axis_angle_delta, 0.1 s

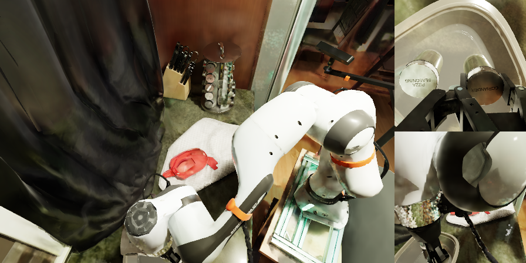R 373 532 89, -2 -2 -100, -100 9 2, 44. Camera 207 598 880, 35 -53 -78, -84 -55 0

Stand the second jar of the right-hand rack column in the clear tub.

position: 0.3 0.4 -0.5; rotation: 0.76 -0.62 -0.19 1.4; gripper: 0.3
